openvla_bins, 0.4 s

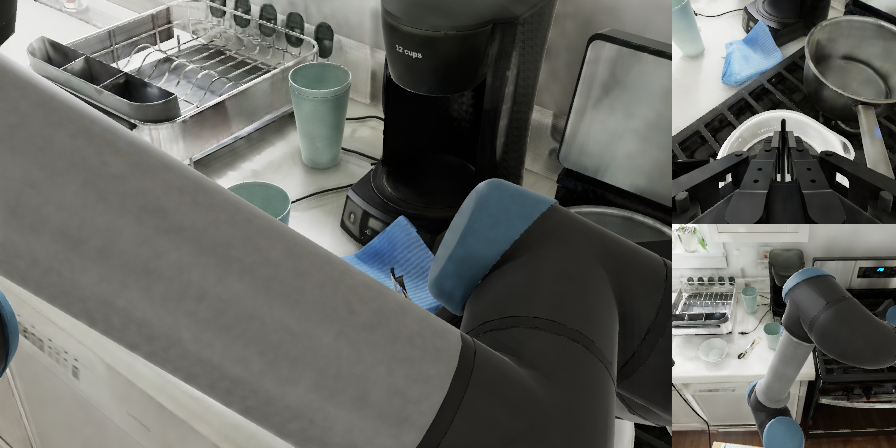R 181 115 682, -9 17 98, 99 -8 10, 5. Camera 684, 0 -79 -61

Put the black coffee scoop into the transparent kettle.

128 129 128 128 128 128 6
